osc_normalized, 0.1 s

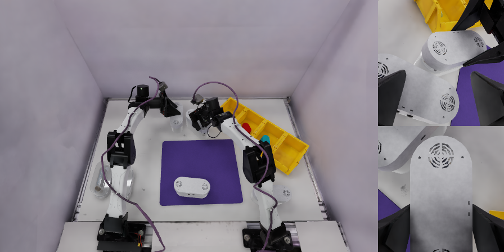R 534 -10 97, 53 54 -65, 71 -70 -1, 70. L 575 107 142, 21 -96 -18, -84 -28 47, 86. Camera -83 6 989, 55 3 -84, 4 -100 -1

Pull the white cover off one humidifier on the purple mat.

[0.000, 0.001, -0.009, 0.000, 0.000, 0.000, 0.37, 0.000, 0.000, 0.000, 0.000, 0.000, 0.000, -0.84]
